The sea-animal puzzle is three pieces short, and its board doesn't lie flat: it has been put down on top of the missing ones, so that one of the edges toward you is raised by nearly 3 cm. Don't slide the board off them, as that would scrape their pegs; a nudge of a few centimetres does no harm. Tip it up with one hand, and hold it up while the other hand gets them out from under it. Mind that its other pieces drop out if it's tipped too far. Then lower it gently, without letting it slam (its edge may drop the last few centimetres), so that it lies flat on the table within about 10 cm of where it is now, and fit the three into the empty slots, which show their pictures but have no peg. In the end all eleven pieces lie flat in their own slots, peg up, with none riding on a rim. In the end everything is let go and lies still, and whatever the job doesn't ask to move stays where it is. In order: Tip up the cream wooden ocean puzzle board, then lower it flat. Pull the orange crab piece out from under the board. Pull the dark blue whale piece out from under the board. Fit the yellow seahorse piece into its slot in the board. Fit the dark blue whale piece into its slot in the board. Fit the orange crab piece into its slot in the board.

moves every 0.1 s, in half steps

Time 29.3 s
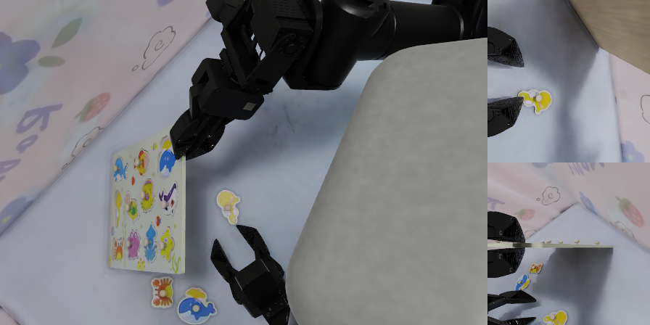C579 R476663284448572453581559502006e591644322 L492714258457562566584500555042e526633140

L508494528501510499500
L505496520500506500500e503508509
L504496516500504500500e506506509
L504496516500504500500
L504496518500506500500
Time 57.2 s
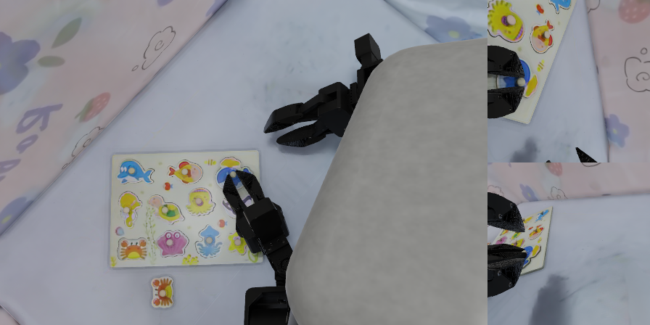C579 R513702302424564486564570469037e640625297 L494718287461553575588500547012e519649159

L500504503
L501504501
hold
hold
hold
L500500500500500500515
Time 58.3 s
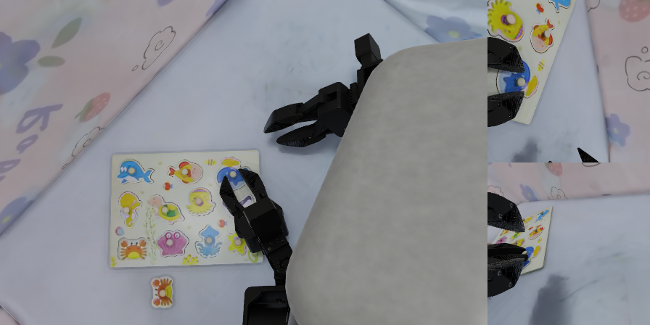C579 R513702302424564486564570469037e640625297 L494719287461553575589500546026e518649159

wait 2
L501494499
L501490499
L500482489499496499500
L497476480
L484480457496488496500
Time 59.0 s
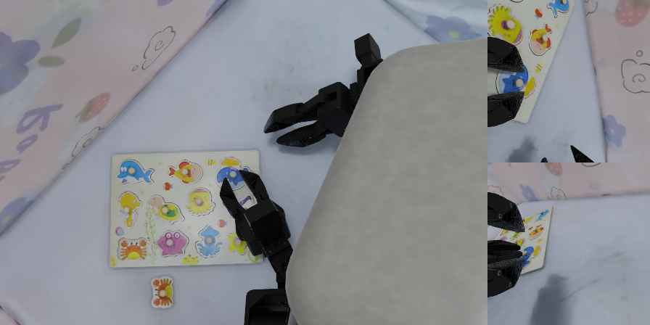C579 R513702302424564486564570469037e640625297 L494715284459554574587499549026e519648157

L468486439492480491500
L479494456494486494500
L475494457496484496506
L470500440492480491506e507480473
L467500434492478491505e507478473
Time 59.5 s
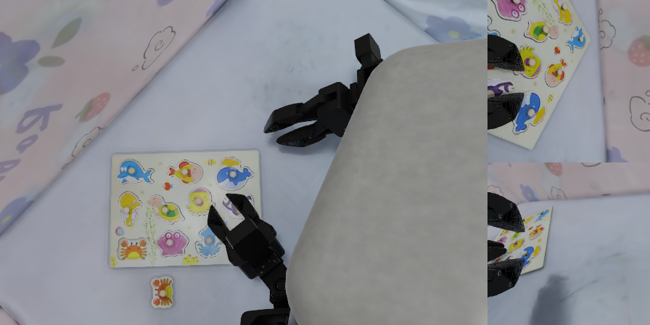C579 R513702302424564486564570469037e640625297 L487714271452561563578497563031e522643150

L463496436493478493505
L466498433492478491500
L464498434492478491500
L464498434492478491500
L463498433492478491500
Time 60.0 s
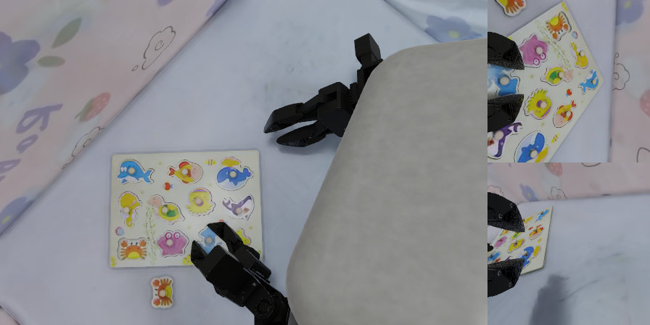C579 R513702302424564486564570469037e640625297 L479714255447570548564496577034e526638145

L464496434492478491500
L464496434492478491507
L463496433492476491507
L463496436490478493505
L468496444492480494500
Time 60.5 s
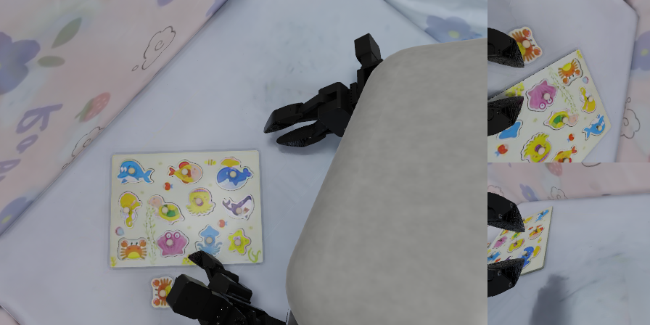C579 R513702302424564486564570469037e640625297 L471713239445577532547498588041e531634143

L472496454496484496500e496492490
L479498462496488496500e487494487
L481498469494490497500
L485498476497492497500
L489498483499494499500
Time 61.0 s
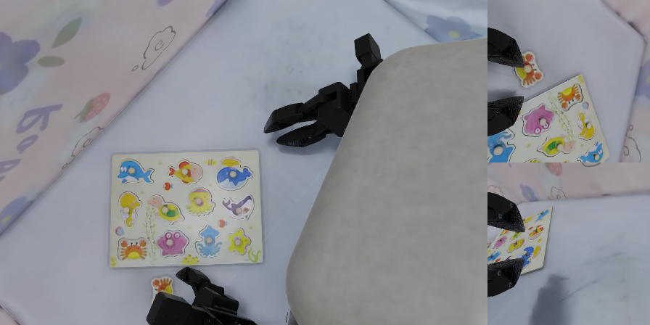C579 R513702302424564486564570469037e640625297 L466713231445580524538499592041e530632141

L492498483499496499500
L495498486499496499500e486498491
L490498484497496500500e482498490
L490498487497496500500
L492498489499496499500
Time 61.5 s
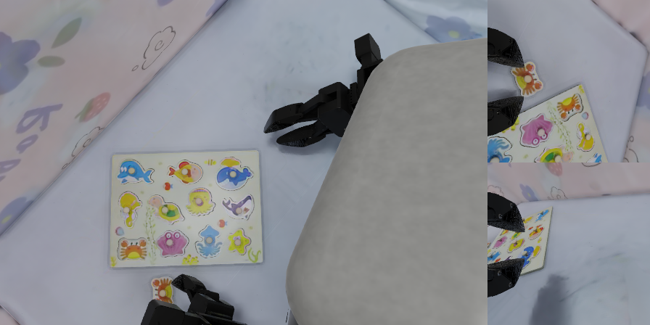C579 R513702302424564486564570469037e640625297 L465713228445581520534500594041e529632140

L494498494
L497498497
hold
hold
L496508499
L492518500
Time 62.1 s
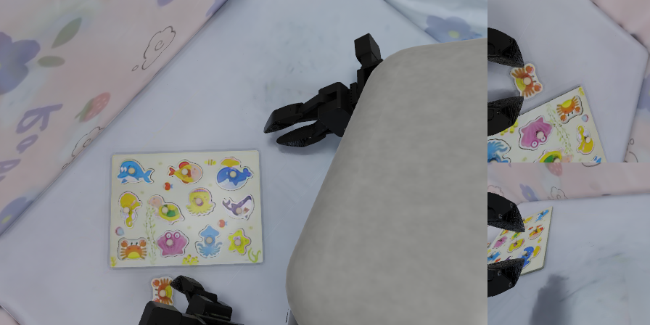C579 R513702302424564486564570469037e640625297 L464714227445581520534500594041e529632141

L484528501500500500487
L482534504500500500487
L486522503500500500490
L490512501500500500495
L491510503e482506498
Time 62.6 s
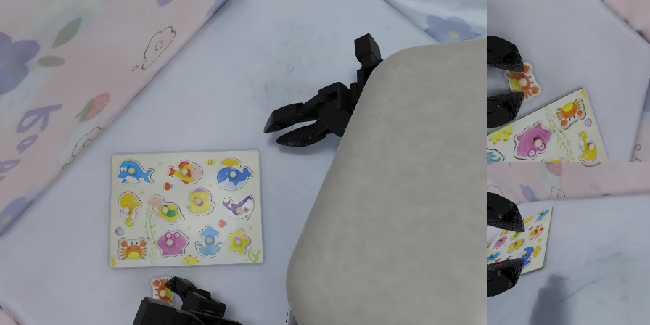C579 R513702302424564486564570469037e640625297 L461720228446582520534500594028e527635142

L494506503500500500472e483504497
L499502501499500501473
L501502501500500500482
L500502500500500500489
L500502500500500500489
L500502500500500500489
L501496499
L501488499
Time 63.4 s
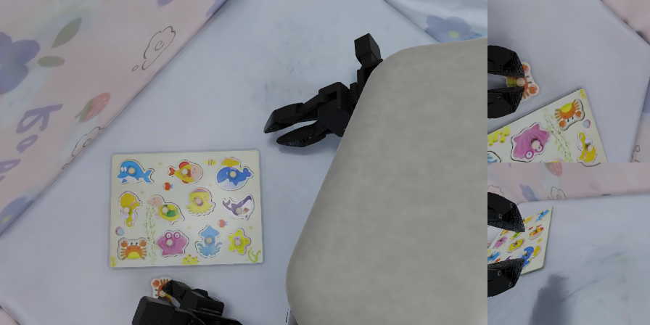C579 R513702302424564486564570469037e640625297 L461720228445581519534500594012e525635142

L500476500
L497466500
L497470500
L499478499
L497488497
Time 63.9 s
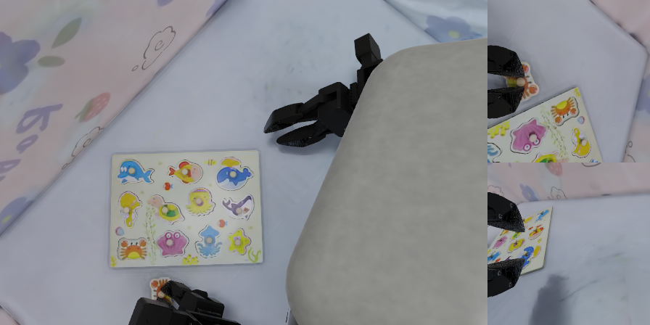C579 R513702302424564486564570469037e640625297 L461714228446582520534500594012e526634141

L497494497
L499496499
hold
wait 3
L497500500e499500499
L493498507503502503490e497502500
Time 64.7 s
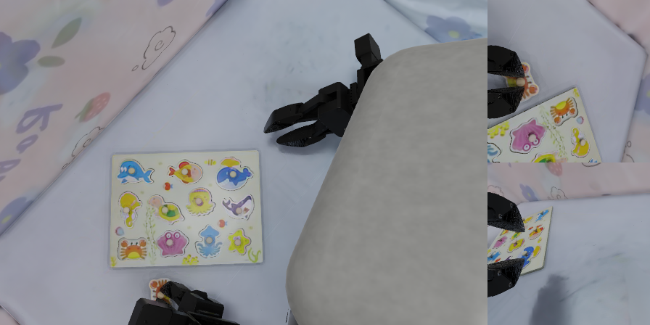C579 R513702302424564486564570469037e640625297 L461714228445581520534500594012e525634141

L483496517506506506490e496504501
L476496524507508507490e494506506
L468494531508510509490e493510507
L463490539511512511490e490512507
L458488543513516513490e489512508
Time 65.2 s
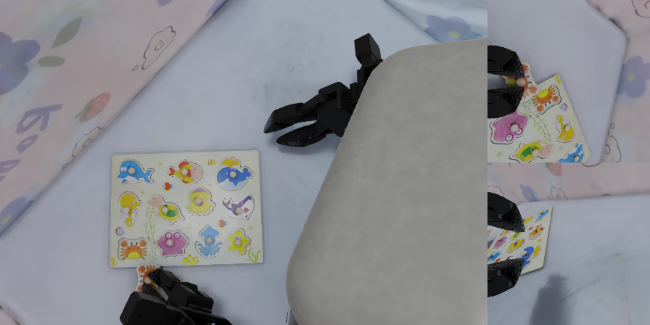C579 R513702302424564486564570469037e640625297 L454712236442575532543495590012e524636142

L455486549514518514490e487514510
L454482550512520516490e486514511
L455478555514524517490e483516511
L458476557514526517490e481516512
L461478557511530517490e480518514
